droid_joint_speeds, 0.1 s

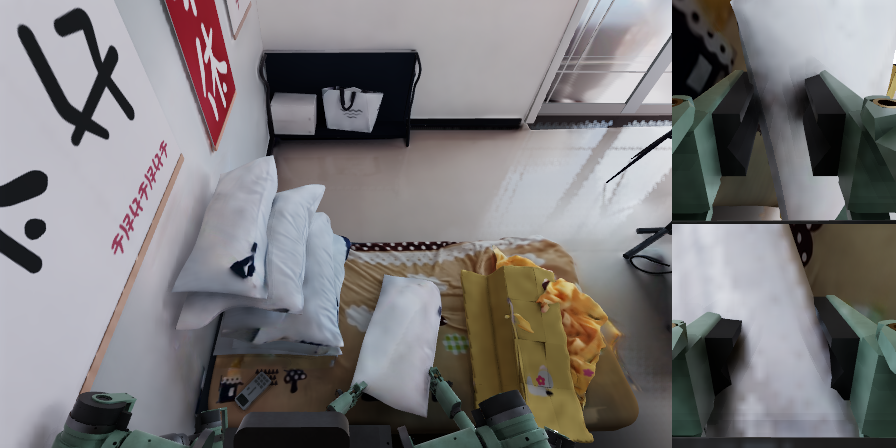R joints 94 -67 -135 -39 42 -44 103, 398 -435 114, 89 34 -32, -32 -4 -95, 27. L joints 62 115 150 34 75 -21 -18, 320 -166 124, 61 -64 -46, 37 -28 89, 21. Camera -109 -61 1609, 65 0 -76, 0 -100 0

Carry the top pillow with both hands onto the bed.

[0.02, -0.05, 0.01, 0.09, -0.02, -0.05, -0.04, 0.74, 0.00, 0.00, -0.03, -0.02, -0.01, 0.03, 0.05, 0.19]
